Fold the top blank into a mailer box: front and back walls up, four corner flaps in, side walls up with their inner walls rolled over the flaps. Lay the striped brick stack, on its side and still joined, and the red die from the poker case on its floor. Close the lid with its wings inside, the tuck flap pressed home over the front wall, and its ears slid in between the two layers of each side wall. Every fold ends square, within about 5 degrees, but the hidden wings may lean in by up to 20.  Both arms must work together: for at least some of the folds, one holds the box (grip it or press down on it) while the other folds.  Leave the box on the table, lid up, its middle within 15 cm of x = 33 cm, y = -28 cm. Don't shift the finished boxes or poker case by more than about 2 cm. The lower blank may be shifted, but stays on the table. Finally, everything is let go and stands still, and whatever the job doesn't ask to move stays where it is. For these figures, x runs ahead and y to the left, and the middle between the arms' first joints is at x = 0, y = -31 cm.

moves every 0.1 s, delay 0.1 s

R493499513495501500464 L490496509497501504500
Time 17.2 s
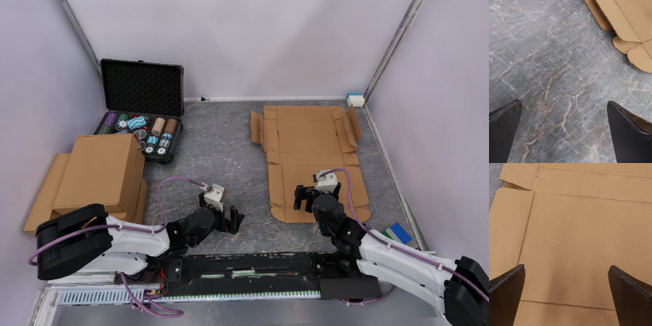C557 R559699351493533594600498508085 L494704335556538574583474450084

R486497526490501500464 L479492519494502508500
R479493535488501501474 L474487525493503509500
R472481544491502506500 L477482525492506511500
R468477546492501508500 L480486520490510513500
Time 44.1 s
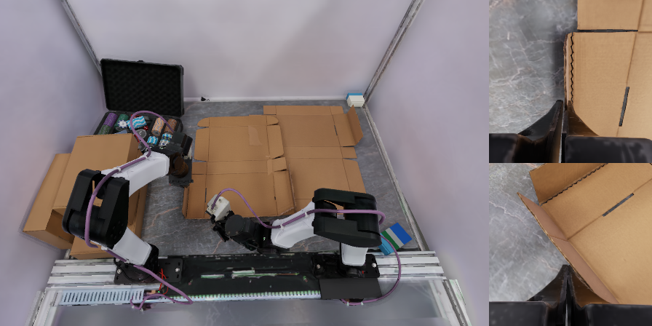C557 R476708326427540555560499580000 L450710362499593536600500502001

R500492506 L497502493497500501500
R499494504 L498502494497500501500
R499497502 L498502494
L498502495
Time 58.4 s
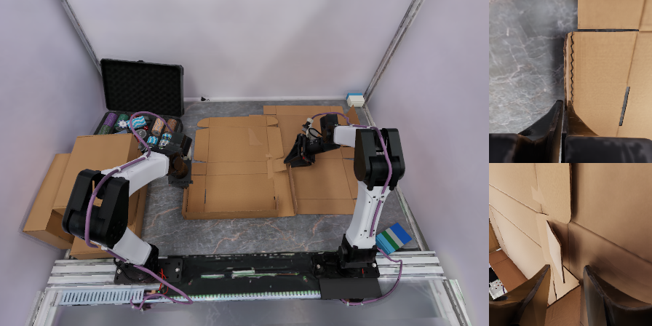C557 R546713386428567517568574498034 L450710361499594535600500502001

R498495502 L499501498
R498495502 L499501498
R499496502 L499501498
R499496502 L499501498
R500497502 L499501498
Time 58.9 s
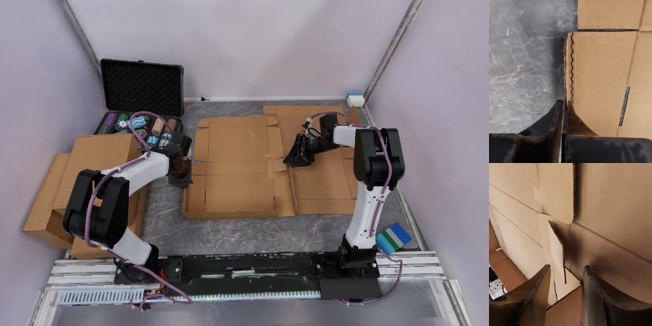C557 R545712386428567517568574499034 L450710361499594535600500502001

R500498502 L499501498
L499501498
L499501498
L499501498
R493501500
R485501500 L499501498
R482501500 L499501498
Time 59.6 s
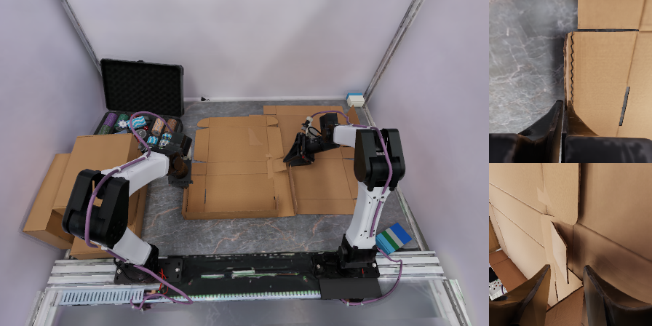C557 R545712387427567518568574501034 L450710361499594535600500502001

R483502499 L499501498
R492503499499503499500 L499501498
R499503500498503499500 L499501498
R501498500499503498500 L499501498
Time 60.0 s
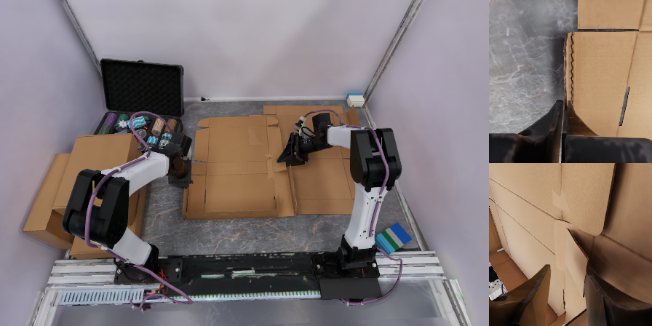C557 R539711386426566517567574503034 L450710361499594535600500502001

R500494500499503498500 L499501498
R496489500499503498500 L499501498
R493487499499502498500 L499501498
R489490498498502498500 L499501498
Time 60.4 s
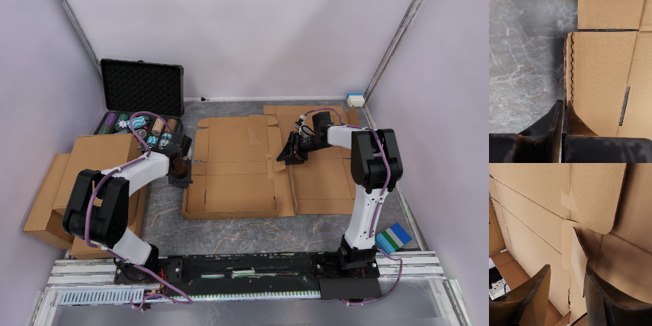C557 R538709387426565518566575503034 L450710361499594535600500502001

R487494498497503498500 L499501498
R491498499497503497500 L499501498
R496502500495502490500 L499501498
R501505502493501484500 L499501498
